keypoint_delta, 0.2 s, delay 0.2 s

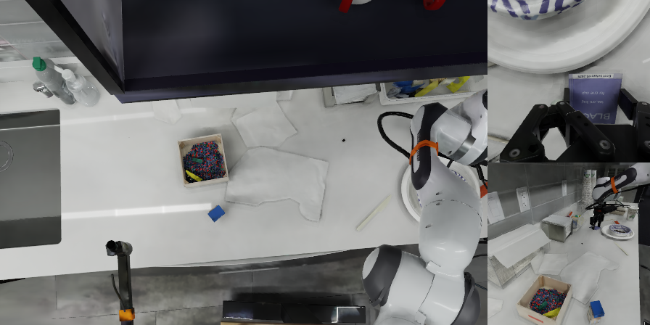R 566 1289 303, 0 100 -1, -94 1 33, 65. Camera 1296, 0 98 18, 100 0 0

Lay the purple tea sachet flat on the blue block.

R501502503461500516540499488
